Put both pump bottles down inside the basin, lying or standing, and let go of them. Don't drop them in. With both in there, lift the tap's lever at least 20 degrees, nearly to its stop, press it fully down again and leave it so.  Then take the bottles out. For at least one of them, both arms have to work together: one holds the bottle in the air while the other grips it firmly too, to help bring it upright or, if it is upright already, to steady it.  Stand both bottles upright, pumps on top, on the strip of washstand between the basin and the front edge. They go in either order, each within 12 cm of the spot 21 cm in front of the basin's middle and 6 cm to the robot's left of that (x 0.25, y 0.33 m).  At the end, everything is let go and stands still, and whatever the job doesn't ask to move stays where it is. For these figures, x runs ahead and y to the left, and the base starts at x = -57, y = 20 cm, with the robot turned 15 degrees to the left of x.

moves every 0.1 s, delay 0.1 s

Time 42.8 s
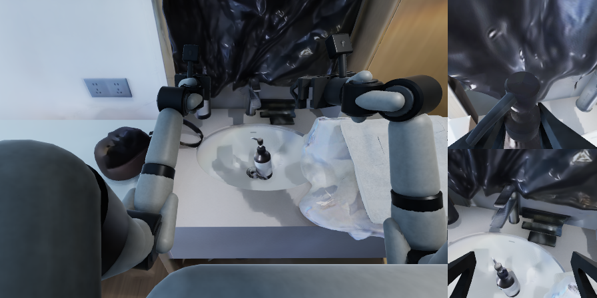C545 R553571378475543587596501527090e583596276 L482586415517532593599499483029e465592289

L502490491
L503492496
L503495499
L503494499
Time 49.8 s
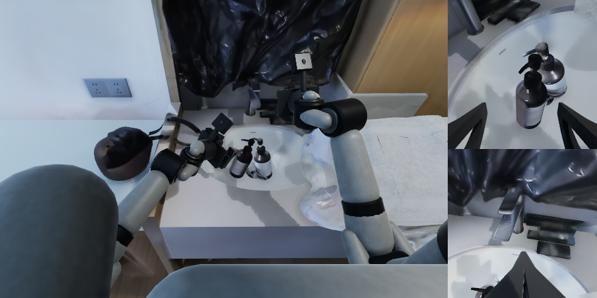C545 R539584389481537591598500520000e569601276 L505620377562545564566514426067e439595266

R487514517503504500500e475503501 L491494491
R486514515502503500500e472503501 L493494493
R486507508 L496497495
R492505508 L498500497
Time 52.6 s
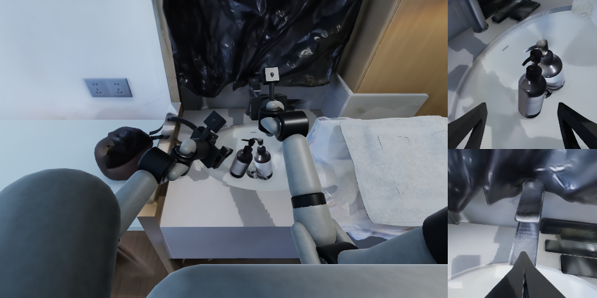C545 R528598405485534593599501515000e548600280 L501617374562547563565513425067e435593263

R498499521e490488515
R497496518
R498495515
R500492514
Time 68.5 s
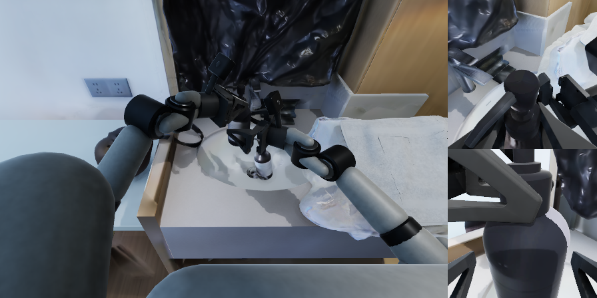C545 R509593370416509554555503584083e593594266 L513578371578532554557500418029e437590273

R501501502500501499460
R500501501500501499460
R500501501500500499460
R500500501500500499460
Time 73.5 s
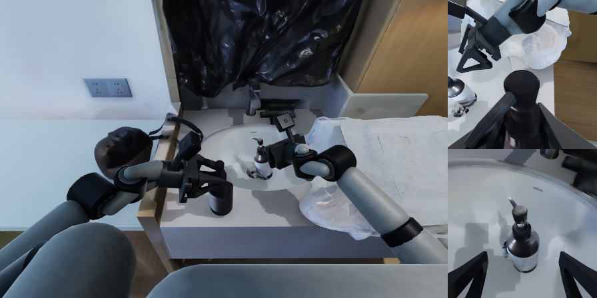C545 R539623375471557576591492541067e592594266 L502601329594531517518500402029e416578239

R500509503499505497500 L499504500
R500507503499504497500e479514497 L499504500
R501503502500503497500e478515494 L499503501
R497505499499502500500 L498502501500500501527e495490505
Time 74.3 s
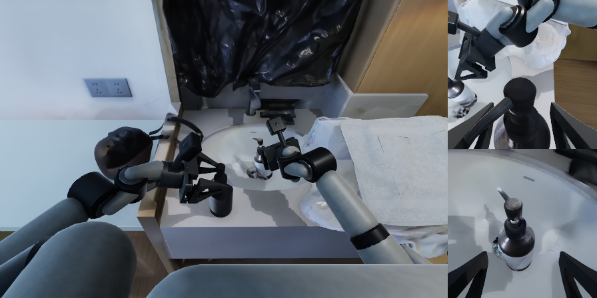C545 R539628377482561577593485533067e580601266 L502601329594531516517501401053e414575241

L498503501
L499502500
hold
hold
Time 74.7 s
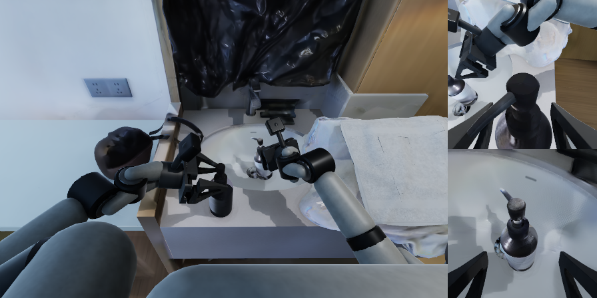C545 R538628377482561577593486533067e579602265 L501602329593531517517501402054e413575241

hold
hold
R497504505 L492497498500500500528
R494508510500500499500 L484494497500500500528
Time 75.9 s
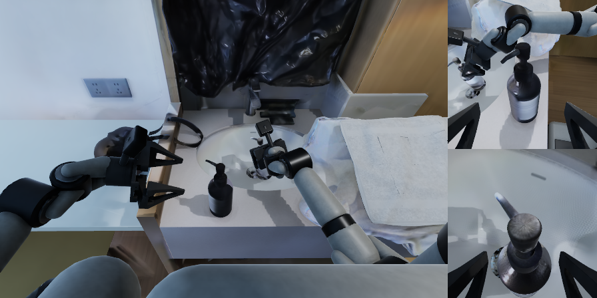C545 R534640388483563576593485533067e569602273 L478594325593531517517502402081e417577226

R498499506501500499460e491501501 L487496497e507508495
R497498503501500500460 L495499499e506507498
R498501500500500500460
R499501500500500500468 L500498500
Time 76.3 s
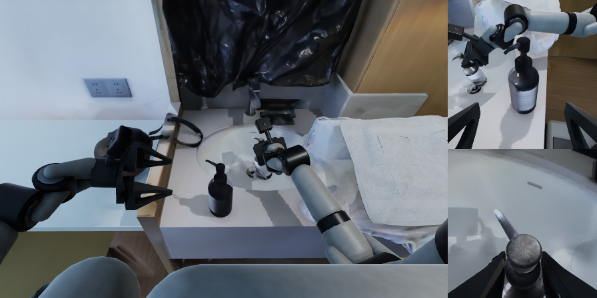C545 R534639391484561577593484532031e567601275 L473593324594531518518501402081e420579224

R499501500500500500472
R499501500500500500472
R499501500500500499472
R500493500
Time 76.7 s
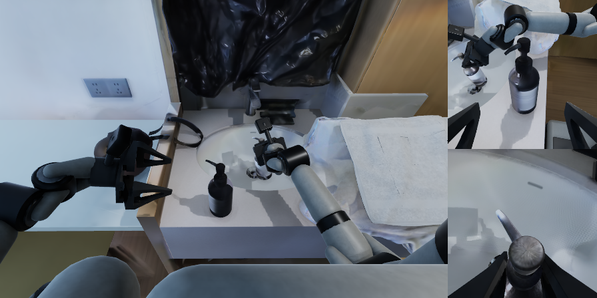C545 R534639391484561577593484532030e566602274 L473593324594531518518501402081e420580224

R501485500
R500472497501498501490
R498460496502496503490
R498460498503496503490
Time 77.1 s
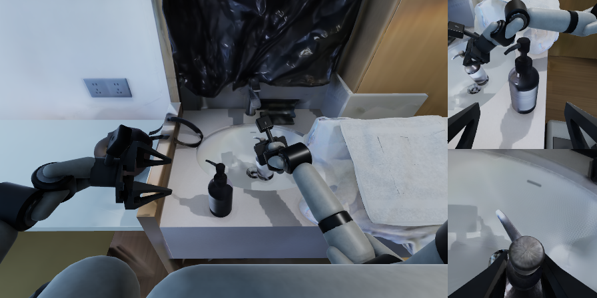C545 R534635389483563576593484533030e568602274 L473593324594531517518501402081e420580224

R498462495503494504490 Le505506500
R497460490503491505490 Le505507500
R500458487503491505490 L500498500
R501473493502495503490
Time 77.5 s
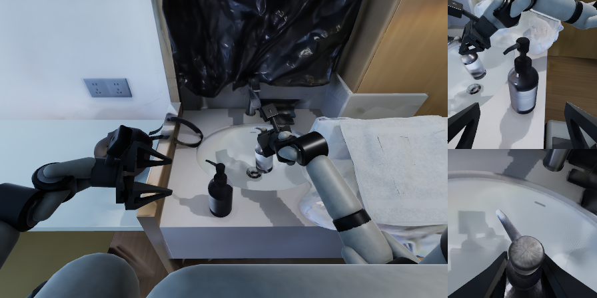C545 R533621385472559575590489542030e573601272 L473593324594531517518501402081e421581224

R499474492502494504490
R497467487502491506490
R498457485504490506490
R499470492503494503490
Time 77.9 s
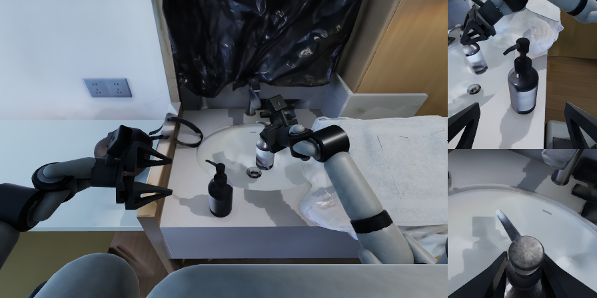C545 R533611381461556573586494550030e579600270 L473593324594531517518501402081e421581224

R498476491502494503490
R498475489501493504490
R498469490503493504490 Le504505501
R497474492503494503490 Le504505501
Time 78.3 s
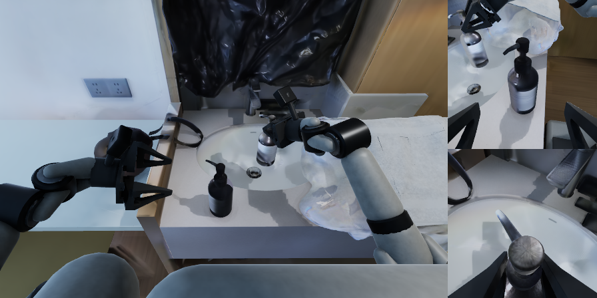C545 R533604377454554571583498556030e583599269 L473593324594531517518501402081e421582224

R497479493502495503490
R498483495501497502490
R498485496501497502490
R496485496502496502490e510493502
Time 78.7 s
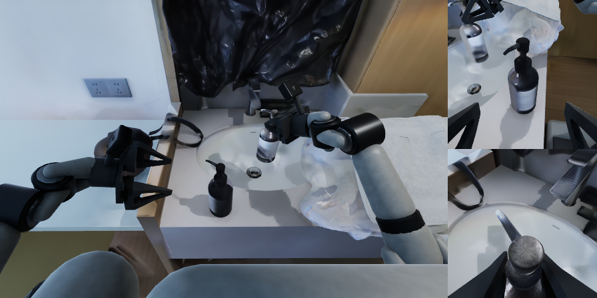C545 R533598375448551568580500561030e585598268 L473593324594531517518501402081e422583224

R498484497503497501490e511492502
R499483498503498501490
R500481499503498501490
R498481498503498501490
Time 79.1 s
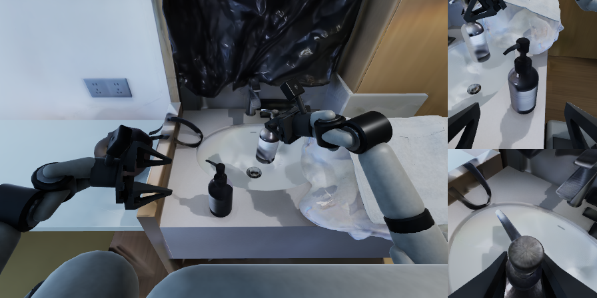C545 R532596373445550567578502563030e588597268 L473593324594531517518501402081e422583224

R497485498502498501490
R497489499e505495502
R498491499
R499491501
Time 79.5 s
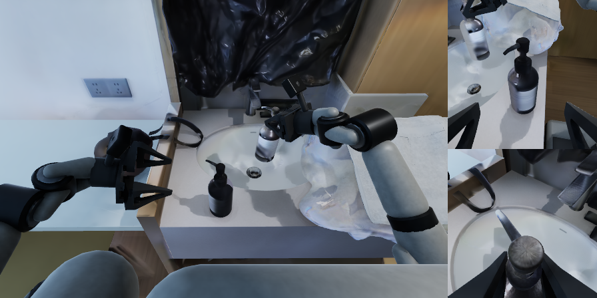C545 R532594372443549566576503565030e589596268 L473593324594531517518501402081e422583224

R500491502
R499491502
R499492501
R499494500
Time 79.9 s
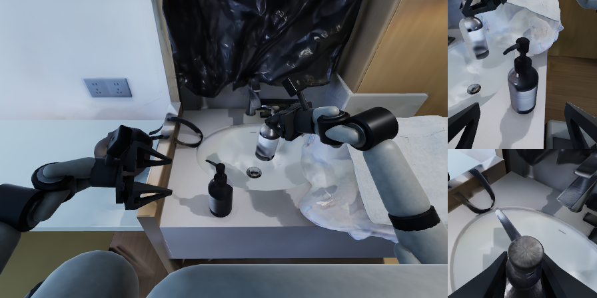C545 R532593373443549566576502564030e589596268 L473593324594531517518501402081e422583224

R499496500
R500498500
hold
hold
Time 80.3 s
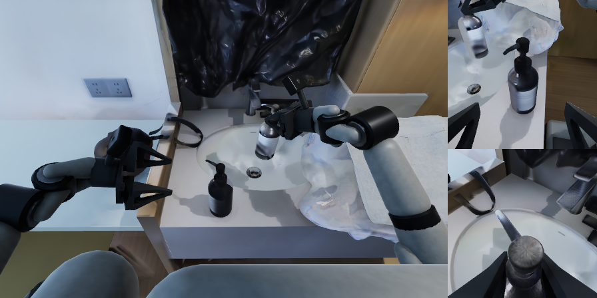C545 R532592373443548566576502565030e590595268 L473593324594531517518501402081e422583224

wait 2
R499500495500497500490
R498500490500494500490
R495502479500488500490
R492504471499484500490
R492506466498481500490
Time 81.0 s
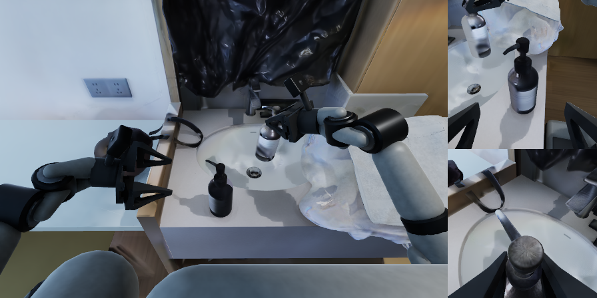C545 R531591368436547561569500572030e594593266 L473593324594531517518501402081e422583224

R493506464498480500490e531479483
R493506463499480499490e531476484
R493507463499480498490
R493507463498480499490
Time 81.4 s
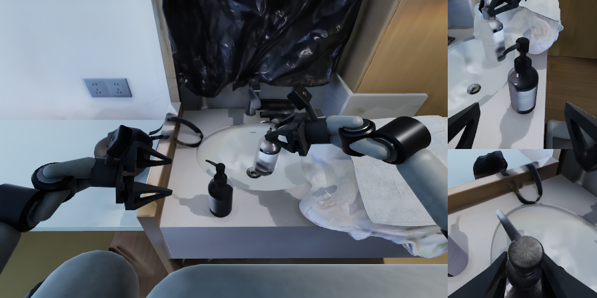C545 R528591356423546544550500587030e604587260 L473593324594531517518501402081e422583224

R493506462498480499490
R495507463498481499490e529453496
R496508464498482498490
R498508477498489498490
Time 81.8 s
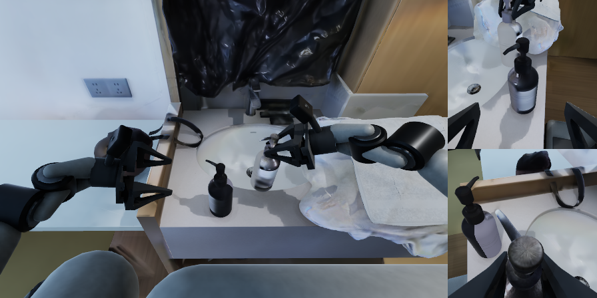C545 R525592340413546520522499598030e616571257 L473593324594531517518501402081e422583224

R498510482498493499490
R497510482499494500490
R498513481498494499490
R501508491499497499490
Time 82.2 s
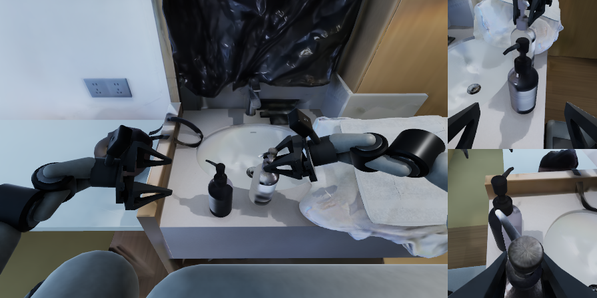C545 R524594333412546510511500599030e620562257 L473593324594531517518501402081e422583224

R501506496
R501510495
R501511495e502491501
R501511495e502490502
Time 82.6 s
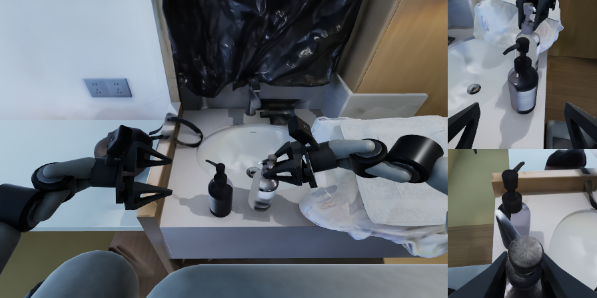C545 R523597330411546507509500600030e621559257 L473593324594531517518501402081e422583224

R503509498
R503506501
R502508500
R502511499e500495502
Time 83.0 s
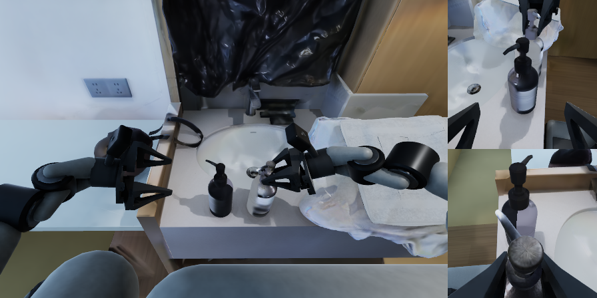C545 R522599328412546507508500600030e621557257 L473593324594531517518501402081e422583224

R502508500499500499526e500494503
R504504502500500499526
R505503503500501498523
R505507501499501498505
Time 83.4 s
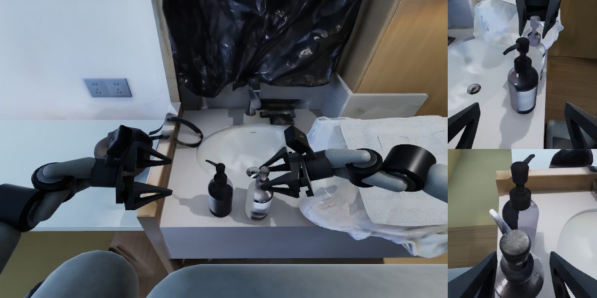C545 R522600327411545507508500600051e621556257 L473593324594531517518501402081e422583224

R504507500
R504506500
R503505500
R503504500
R502502500
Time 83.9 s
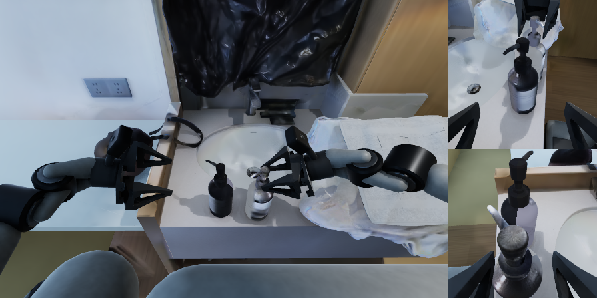C545 R522600328411546507508500600054e622556257 L473593324594531517518501402081e422583224

hold
hold
hold
R507496500499500500528
R514492499499500500528
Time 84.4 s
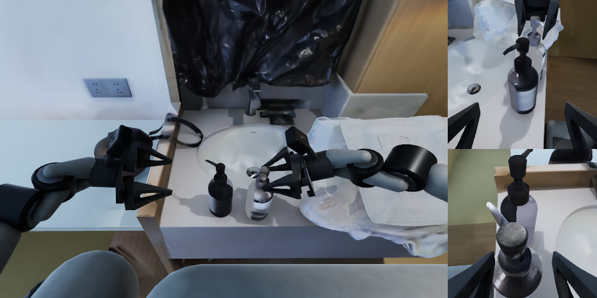C545 R523601328412547507508500600059e622554258 L473593324594531517518501402081e422583224

R520488499500500500517
R521489498
R520491498
R515491499
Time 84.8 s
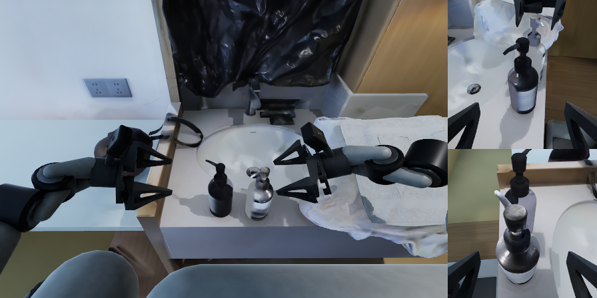C545 R530598327412547507508501600081e624541258 L473593324594531517518501402081e422583224

R512491500
R507494501
R505494501e499493498
R504493500
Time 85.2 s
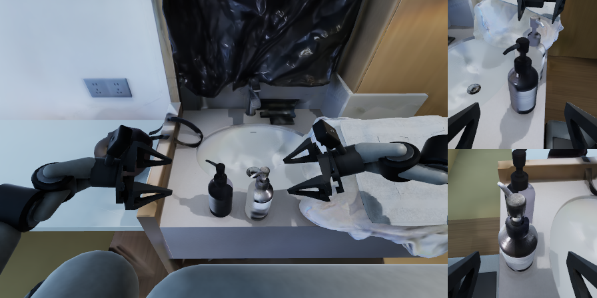C545 R535597326413548507509502600081e623529259 L473593324594531517518501402081e422583224

R504488503503499502500
R504488503503498501500
R506493499
R504494499
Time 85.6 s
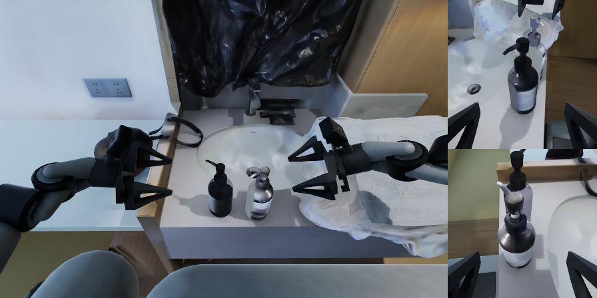C545 R538595327413548508509500600081e622526258 L473593324594531517518501402081e422583224

R501495499
R499496499
R498496499
R498496499
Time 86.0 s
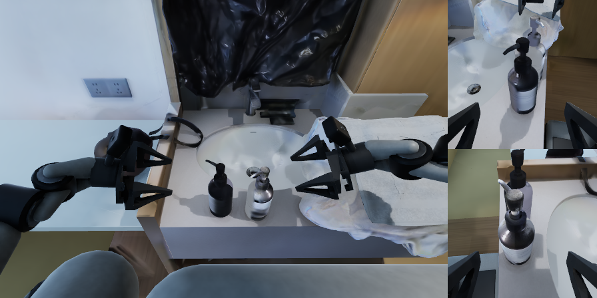C545 R539594327413548508509500600081e622524258 L473593324594531517518501402081e422583224

R498496499
R498497499
R499497500
R499498500
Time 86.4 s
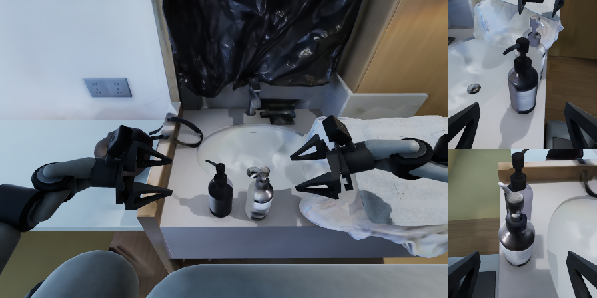C545 R538594327412548507508500600081e622524258 L473593324594531517518501402081e422583224

hold
hold
hold
hold
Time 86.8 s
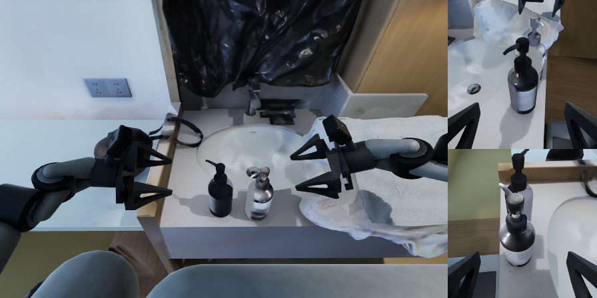C545 R538593327412548507508500600081e622524258 L473593324594531517518501402081e422583224

hold
hold
hold
hold
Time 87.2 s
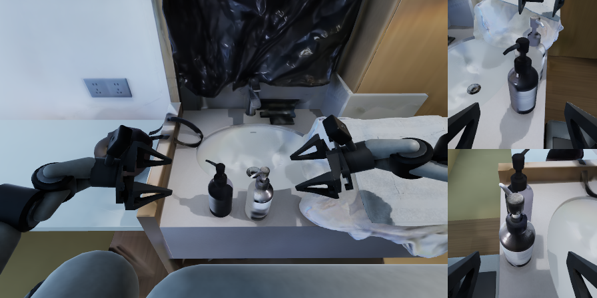C545 R538593327412548507508500600081e622524258 L473593324594531517518501402081e422583224

hold
hold
hold
hold
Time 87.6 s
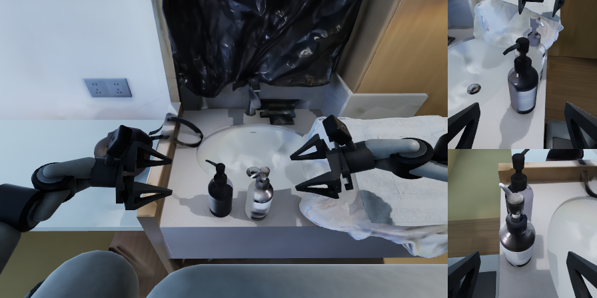C545 R538593327412548507508500600081e622524258 L473593324594531517518501402081e422583224

done
